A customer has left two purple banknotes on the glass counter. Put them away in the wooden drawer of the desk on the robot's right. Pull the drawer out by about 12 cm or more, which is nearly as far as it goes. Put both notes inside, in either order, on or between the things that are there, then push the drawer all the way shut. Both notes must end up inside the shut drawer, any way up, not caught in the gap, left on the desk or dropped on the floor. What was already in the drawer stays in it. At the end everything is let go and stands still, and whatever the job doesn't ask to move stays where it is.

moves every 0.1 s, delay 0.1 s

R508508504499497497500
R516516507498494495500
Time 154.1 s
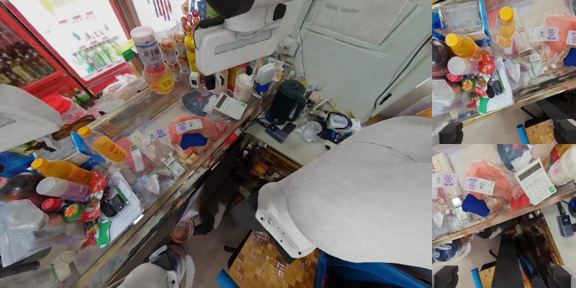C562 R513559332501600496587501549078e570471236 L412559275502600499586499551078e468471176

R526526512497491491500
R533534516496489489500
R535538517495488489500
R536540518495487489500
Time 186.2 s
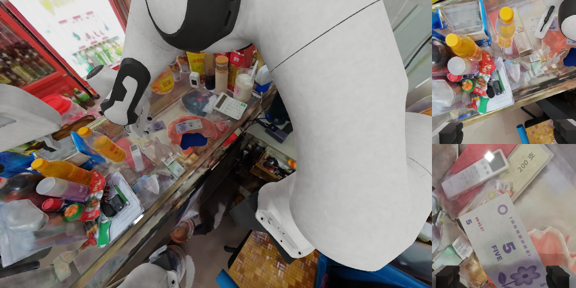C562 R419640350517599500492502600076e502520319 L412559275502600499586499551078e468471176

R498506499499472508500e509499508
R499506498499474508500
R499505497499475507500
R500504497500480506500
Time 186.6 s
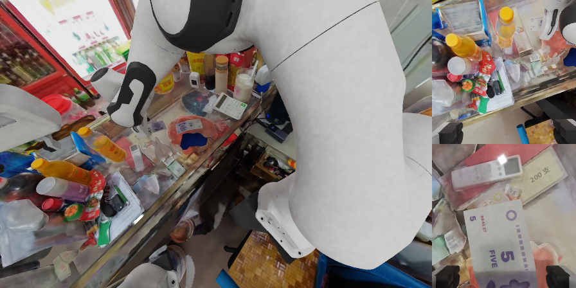C562 R418642351512599502467502594076e503521321 L412559275502600499586499551078e468471176

R501503496500484506500
R500501496500490506500
R500499495500494505500
R500498495500496505500
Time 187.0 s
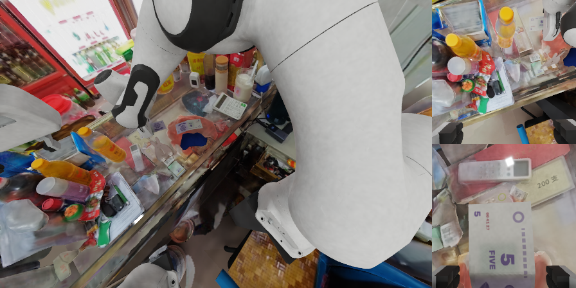C562 R418643352510599503454502589076e503521321 L412559275502600499586499551078e468471176

R500498495500497504500
R500498495500497504500
R501498496500498503500
R501498498
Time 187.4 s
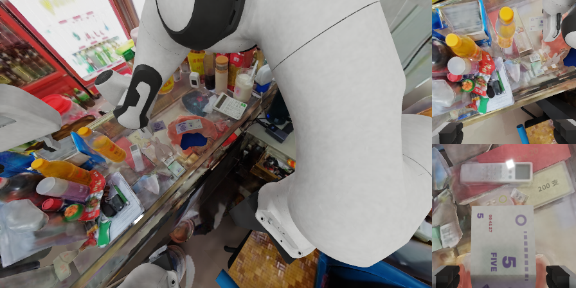C562 R418643351508600503451501587076e504521322 L412559275502600499586499551078e468471176

R501498499
R501498499
hold
hold
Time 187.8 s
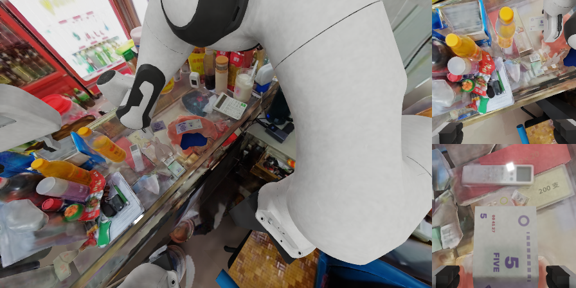C562 R418643350506600503451500587076e505521323 L412559275502600499586499551078e468471176

R500498501
R501498501
hold
hold
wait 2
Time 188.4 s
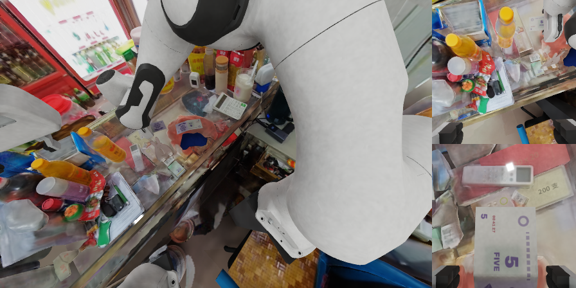C562 R418642350506600503451500587076e505521323 L412559275502600499586499551078e468471176

hold
hold
R500503501
R500505501
R499507501
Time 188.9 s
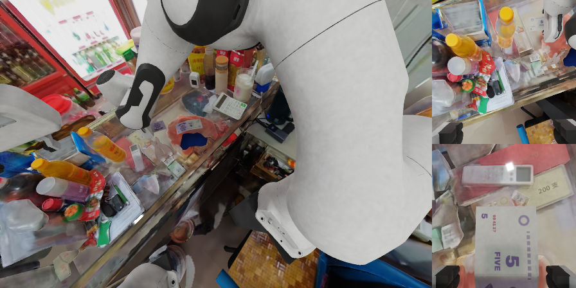C562 R418643350506600503451500587076e505521323 L412559275502600499586499551078e468471176

R499508500
R498509500
R497510499
R496511499
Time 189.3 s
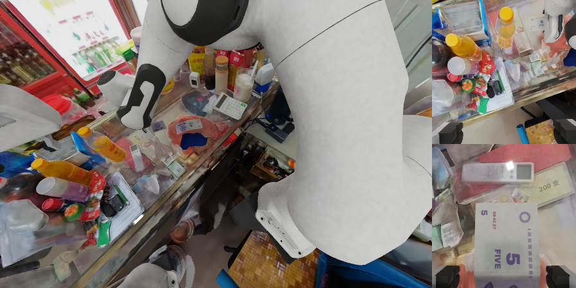C562 R419643350507600504451500587076e505521323 L412559275502600499586499551078e468471176

R495512500
R494513500
R493513501
R493512502
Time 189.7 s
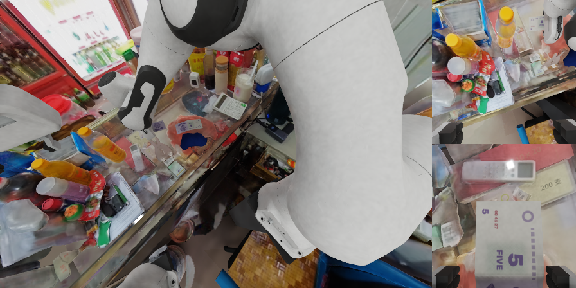C562 R419644350507600504451500587076e505521323 L412559275502600499586499551078e468471176

R492510502
R491509503
R491509503
R492508503
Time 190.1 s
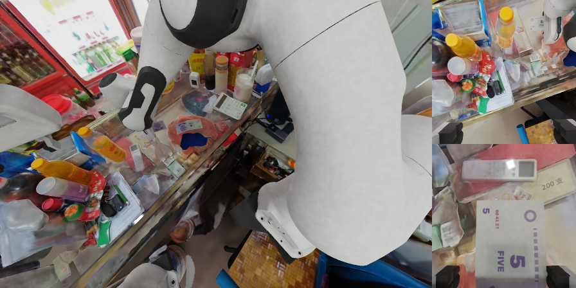C562 R419645350508600504451501587076e505522323 L412559275502600499586499551078e468471176

R494507502
R497507501
R499507500
R501506499
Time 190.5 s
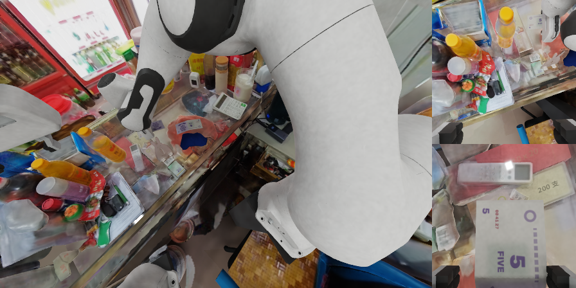C562 R417645351506600504451499587076e504523322 L412559275502600499586499551078e468471176

R502506499
R502506498
R502506498
R502501498
R502496499
R501492499
R501487499
R499486500
R496486500
R497486499
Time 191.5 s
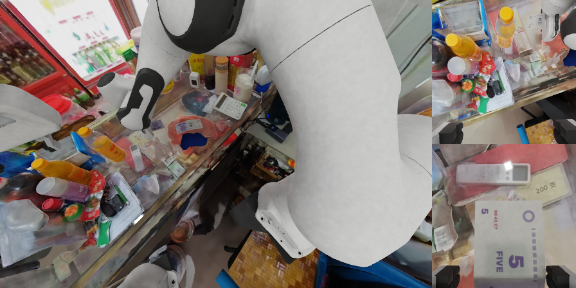C562 R416645352506600505451499587076e504523322 L412559275502600499586499551078e468471176

R496489499
R496492499
R498495498
R499499498497500498500
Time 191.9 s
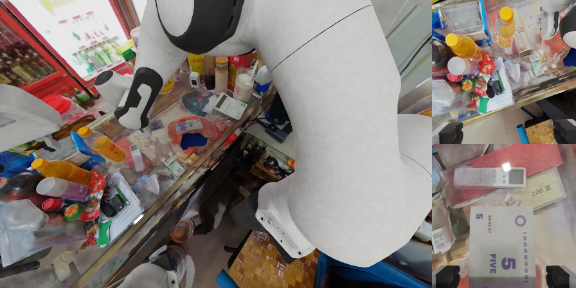C562 R414643352505600506451497587076e504523322 L412559275502600499586499551078e468471176

R501500498497500498500
R502499498497500498500
R502497498497500498500
R502495498498499498500
